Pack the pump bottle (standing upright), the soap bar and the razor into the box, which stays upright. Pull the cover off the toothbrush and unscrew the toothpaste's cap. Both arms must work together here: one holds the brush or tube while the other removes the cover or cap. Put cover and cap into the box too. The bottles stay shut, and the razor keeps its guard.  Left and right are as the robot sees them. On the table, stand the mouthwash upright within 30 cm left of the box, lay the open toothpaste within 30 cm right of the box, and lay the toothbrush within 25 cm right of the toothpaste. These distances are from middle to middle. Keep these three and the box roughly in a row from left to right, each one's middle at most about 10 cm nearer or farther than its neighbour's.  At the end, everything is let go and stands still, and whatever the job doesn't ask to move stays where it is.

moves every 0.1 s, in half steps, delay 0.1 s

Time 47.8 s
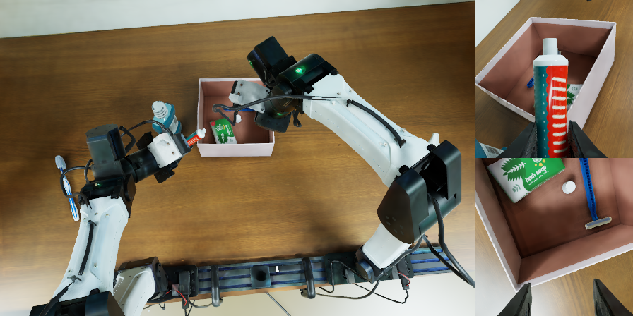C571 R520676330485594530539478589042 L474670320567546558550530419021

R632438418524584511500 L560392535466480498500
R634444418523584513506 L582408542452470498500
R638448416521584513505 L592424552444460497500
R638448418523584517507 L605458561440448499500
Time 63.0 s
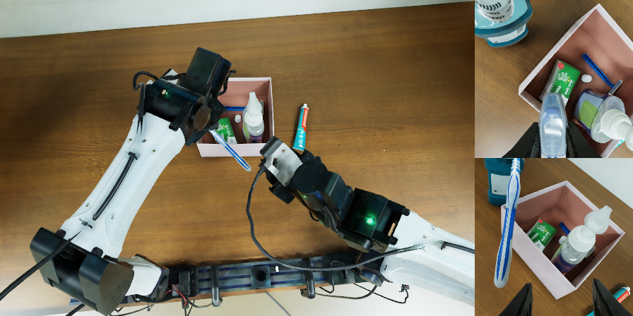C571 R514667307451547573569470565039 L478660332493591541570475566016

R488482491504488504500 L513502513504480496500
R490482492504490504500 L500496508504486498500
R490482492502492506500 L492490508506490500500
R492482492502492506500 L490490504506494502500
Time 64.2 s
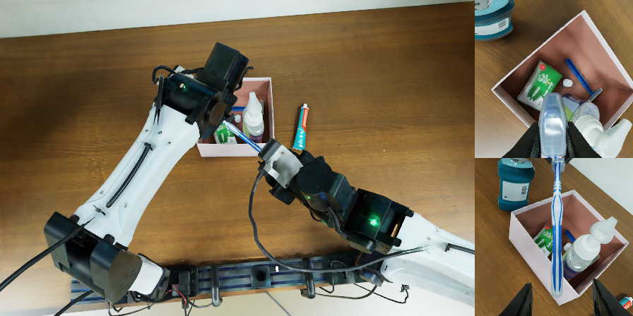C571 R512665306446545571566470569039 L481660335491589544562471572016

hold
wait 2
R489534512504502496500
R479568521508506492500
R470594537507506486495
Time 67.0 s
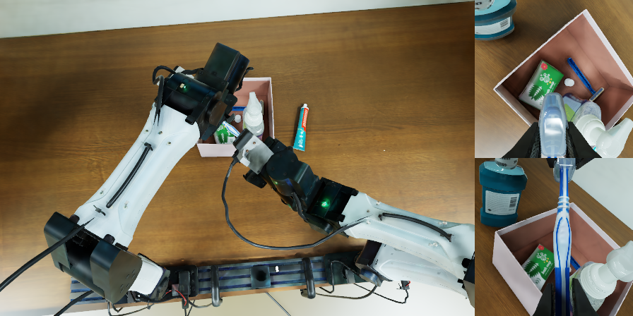C571 R501674317447538576568465564011 L481660335491590543563471572016

L481462527508500496500
L464450540508502496500
R502510496 L442446553508500496500
R504516494496500494500 L429450561510498500500
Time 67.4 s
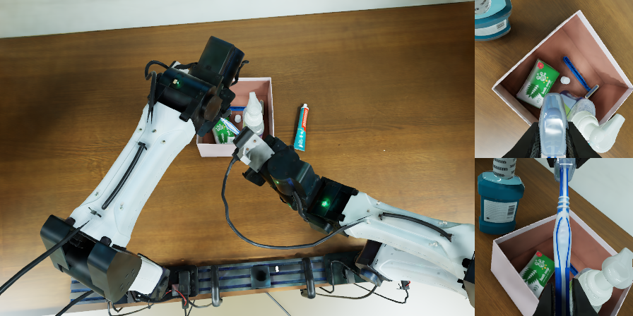C571 R500671318446533577570466563011 L481656336498591542564469570016

R506524492494500492500 L415456568512494507500
R526506493490506494500 L415476554509488514500
R546488496488510493500 L418494542509484520500
R588470496480522497500 L420492538511480523500
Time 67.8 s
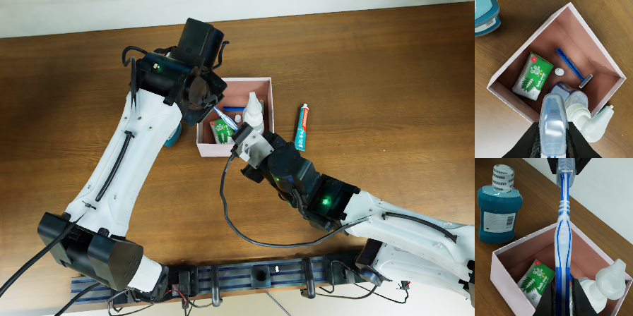C571 R502670317448539576568465564011 L477654340502591540565468569016

R612436505480532507500 L439496527509486518500
R620388513487540523500 L480534505493512520500
R617364523491544532500 L494570494481532523500
R616414537487546529500 L513608487469562531500
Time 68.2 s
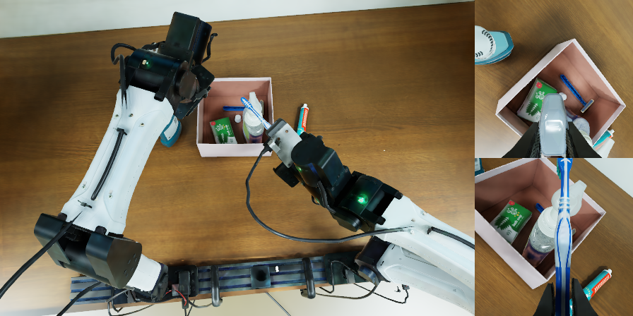C571 R526668317470556577579469553011 L472654342495590543567471568016

R610464551481546527500 L529636483458586536500
R596546552473540523500 L545646484454604536500
R578600550467534519500 L555648482454614532500
R556620553471528519500 L549616488463600522500
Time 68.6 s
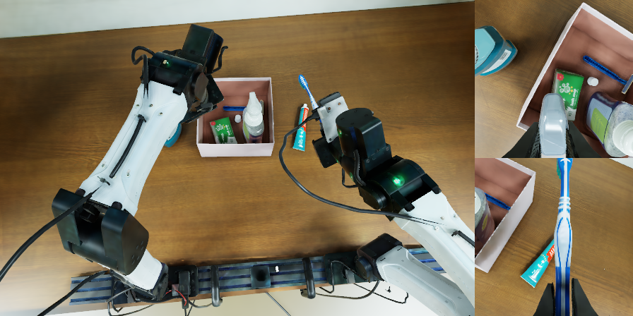C571 R545671325488565575592480532011 L477668341495595531590491543016

R543620558475526519500 L540588494473584515500
R535588574487526521500 L526558497482556507500
R532574584491528524500 L516538499490534504500
R527580565491524520500 L510528498492518502500
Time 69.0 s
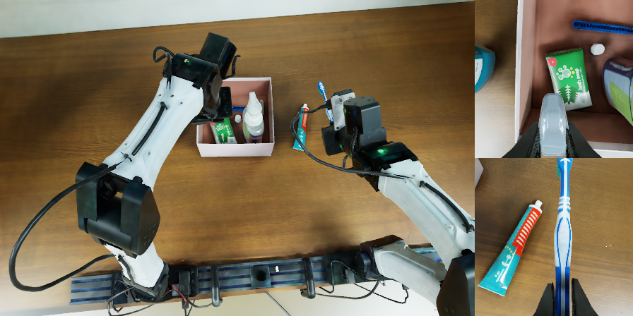C571 R556695337497576565599491515011 L483678341497598522600502505016

R522586547489520518500 L508526498492510502500
R509574528495512514500 L508526498492508502500
R501568514498506510500 L508526500492506502500
R491540520506502508500 L506526500492504502500
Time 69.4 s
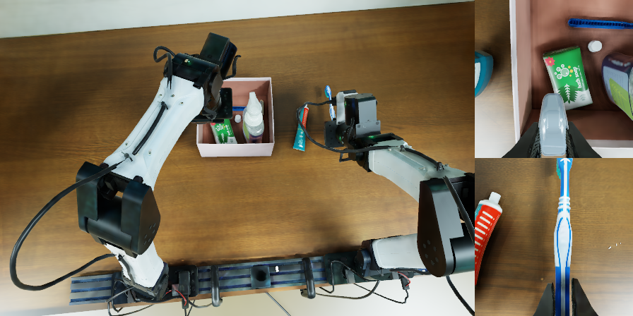C571 R560709342499580560600496506011 L484678341498598522600502503016

R488518536512500509500 L504522498494504500500
R489500532512500507500 L502512498
R491494520508500506500 L502506498
R491490514506498504500 L500506498
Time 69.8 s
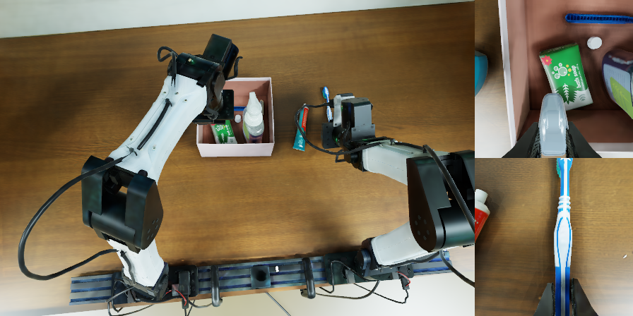C571 R560714345499578562600498505011 L485681341498598519600502500016

R491490512504498504500 L498506498
R491490512504498504500 L498506498
R491490514506498504500 L496506496
R491490512504498504500 L496506496
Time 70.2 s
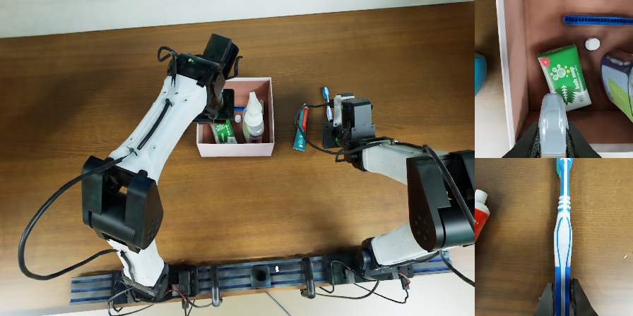C571 R559714345498578562600499505011 L485681341498598520600502500016

R493490512 L498506496
R498490510 L498502498
R498490510
R500490510
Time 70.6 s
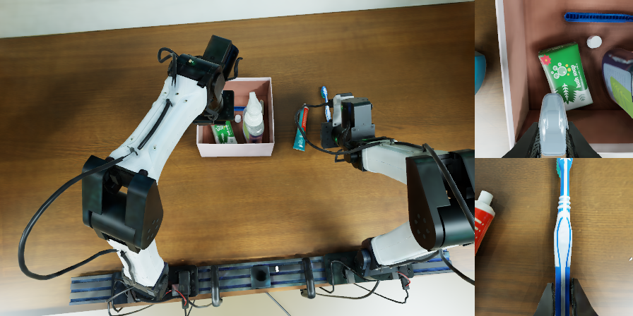C571 R559714345496578562600500506011 L485682341498598519600502500016

R500490510
R500492508
R502496504
hold
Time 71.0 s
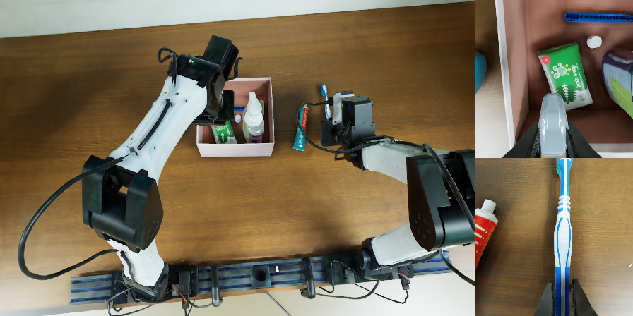C571 R558713346496577563600500506011 L485682341498598519600502500016

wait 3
L505522480496500502500
L512542460492500504500
L512550460492500504500
L513542477
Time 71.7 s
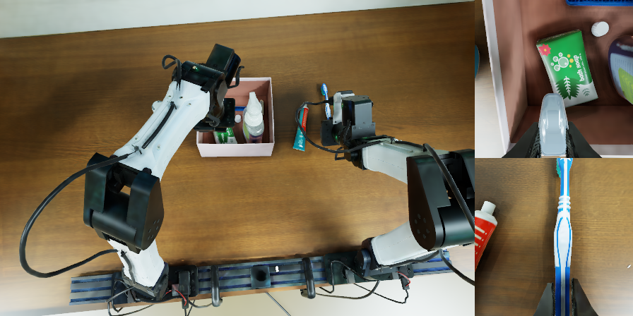C571 R559713346496577563600500506011 L485688337497599514600504499016

L504546492
L502560494
L500564492
L500564492
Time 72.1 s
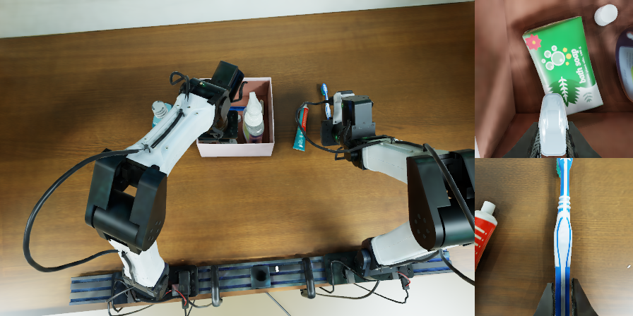C571 R559713346496577563600500506011 L486697335497599515600503499016

L500554494
L500548492498500502500
L502530496498500502500
L504514502498500502500
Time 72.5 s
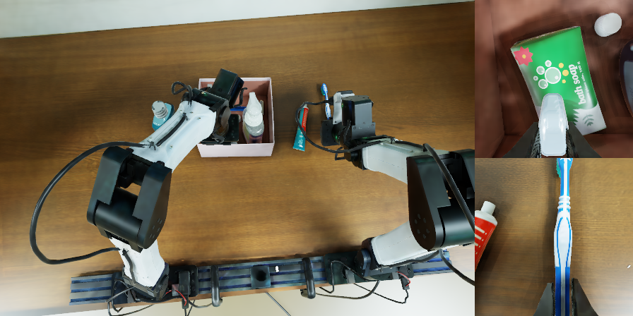C571 R559713346496577563600500506011 L487702338499598520600501499016

L502510500
L502510498
L502510498
L502510498
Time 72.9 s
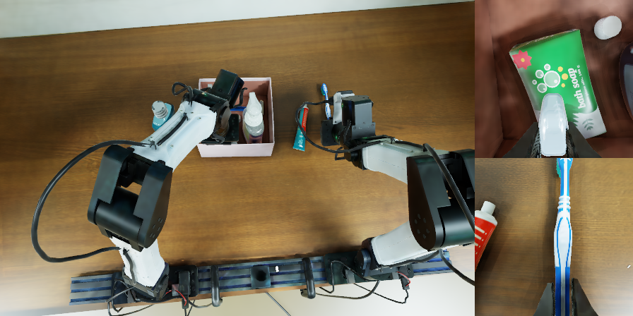C571 R559713346496577563600500506011 L487703338499598521600501500016

L502510498496500504516
L502510498496500504516
L504506498498500502511
L504500498
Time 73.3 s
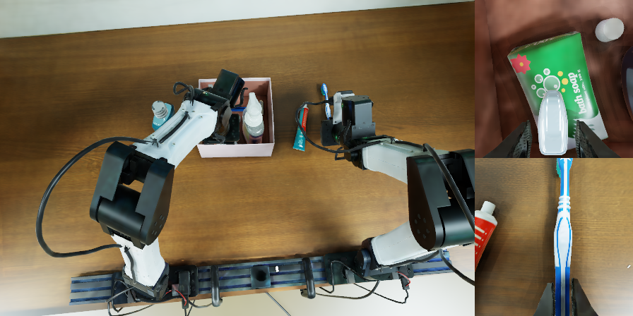C571 R559713346496577563600500506011 L487704338499598520600501500031

L504500496
L504500496
R501516488498500500500 L502500496
R503530476494500500500
R501522486498500500529 L506460510504500498500
R500514494498500500529 L511420523508500496500
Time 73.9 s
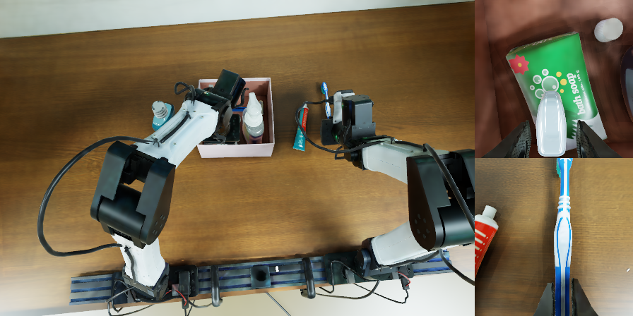C571 R558713347496576564600500506017 L488704338498598519600502500032

R500510496498500500517 L511376527512500495500
R500512496 L507344530516498493500
R498472508502500500500 L497336512520502491500
R497432522506500500500 L492332500529508487500
